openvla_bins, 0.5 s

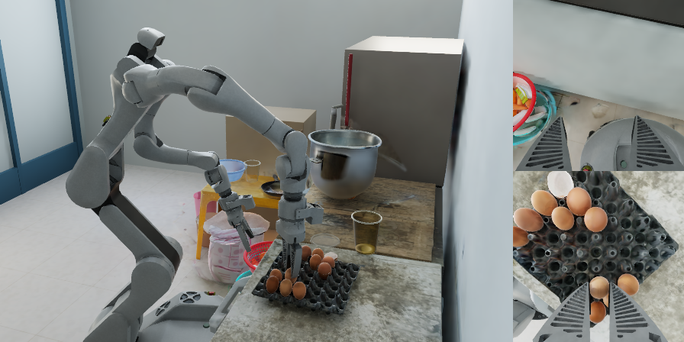R 106 301 1523, 0 94 34, 40 31 -86, 32. L -28 310 2166, 41 88 25, -8 31 -95, 119. Base. Camera 904, 0 -94 -34

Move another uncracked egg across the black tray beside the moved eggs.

128 138 133 128 128 128 62 128 128 128 128 128 128 253 128 128 128
